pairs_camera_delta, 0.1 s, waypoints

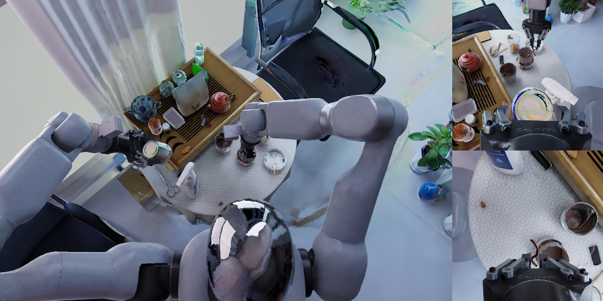R 65 20 1237, -8 36 93, -12 -93 35, 12. L -211 4 1040, 54 15 83, 25 91 -34, 70. Camera 1311, 2 -35 -94

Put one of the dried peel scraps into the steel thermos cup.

R: position x=+12 y=-24 z=+11 rotation rx=+0.1 ry=-0.4 rz=+1.1 grip=-12 | L: rotation rx=+0.3 ry=-0.2 rz=+0.3 grip=-20
